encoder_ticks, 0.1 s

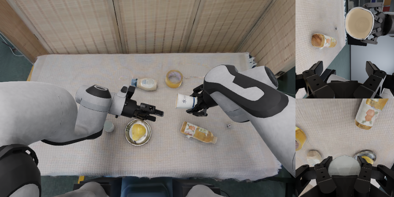R joints 4 -12 -7 -154 42 135 16, 402 -185 187, 5 50 -86, -99 10 0, 52. L joints 13 4 -25 -150 -83 108 16, 339 -41 198, -16 -94 -31, -3 -31 95, 85. Camera 134 -5 879, 39 1 -92, 3 -100 0
2094,1908,1965,299,2529,3580,2230,52,2199,2091,1760,336,1106,3282,2230,85

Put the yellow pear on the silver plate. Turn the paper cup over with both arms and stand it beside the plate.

2094,1908,1965,299,2529,3580,2230,51,2212,2257,1759,400,1015,3176,2355,85
